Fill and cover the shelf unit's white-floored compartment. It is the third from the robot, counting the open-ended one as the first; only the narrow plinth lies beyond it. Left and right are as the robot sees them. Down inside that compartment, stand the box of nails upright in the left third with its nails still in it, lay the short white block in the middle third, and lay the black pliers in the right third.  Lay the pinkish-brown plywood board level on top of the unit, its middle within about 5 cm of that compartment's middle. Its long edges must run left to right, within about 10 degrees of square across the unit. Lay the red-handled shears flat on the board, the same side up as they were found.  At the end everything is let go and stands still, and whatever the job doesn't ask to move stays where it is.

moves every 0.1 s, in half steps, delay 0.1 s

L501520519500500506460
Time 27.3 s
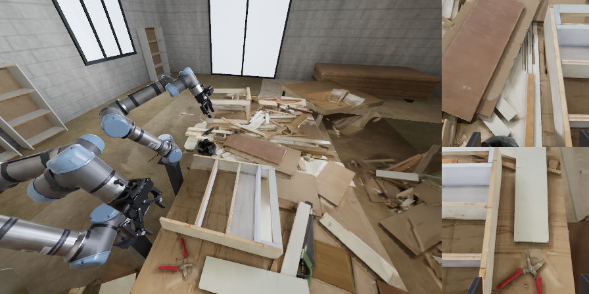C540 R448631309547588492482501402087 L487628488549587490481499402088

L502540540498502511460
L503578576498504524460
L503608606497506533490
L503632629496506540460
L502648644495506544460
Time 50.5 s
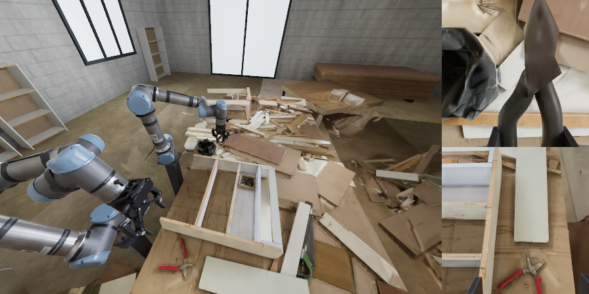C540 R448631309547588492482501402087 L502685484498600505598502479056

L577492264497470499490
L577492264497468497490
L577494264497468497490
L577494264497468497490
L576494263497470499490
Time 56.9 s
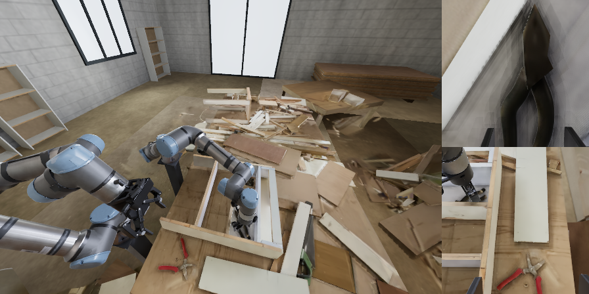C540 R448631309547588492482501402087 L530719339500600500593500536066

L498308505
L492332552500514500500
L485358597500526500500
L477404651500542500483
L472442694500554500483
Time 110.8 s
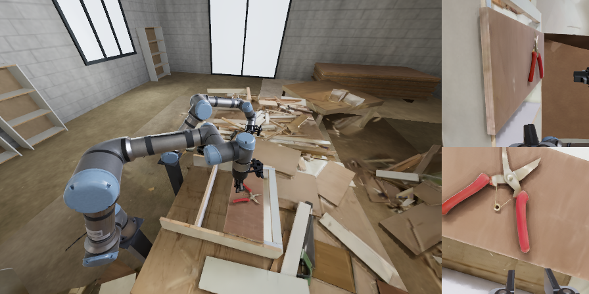C540 R520666364497600501511501401030 L548680468475530408494405470000

done
